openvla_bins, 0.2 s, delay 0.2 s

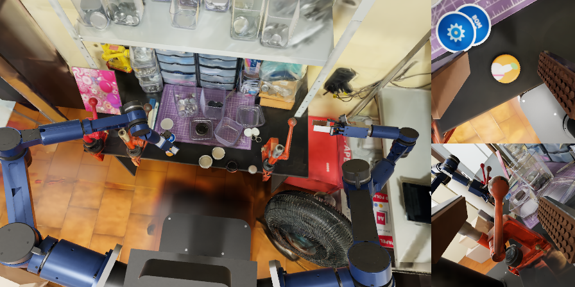R 383 -71 1098, -97 -12 21, 23 -34 91, 64. L -203 11 1246, 13 17 98, 82 54 -20, 61. Camera 1217, 2 -37 -93

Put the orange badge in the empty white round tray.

128 128 128 128 128 128 221 127 137 140 128 128 128 205
